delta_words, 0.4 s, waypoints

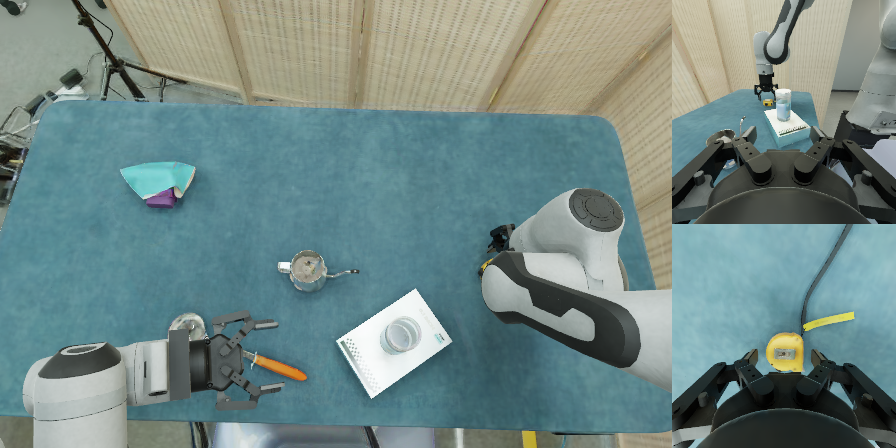R 354 823 210, 0 100 0, 18 0 -98, 85. L -77 706 41, 96 25 15, 15 0 -99, 85. Camera 856, 2 94 35, 100 -3 0

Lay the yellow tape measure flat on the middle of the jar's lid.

R right 1 down 16 away 1 tipaway 0 open 1 L tipaway 0 open 1
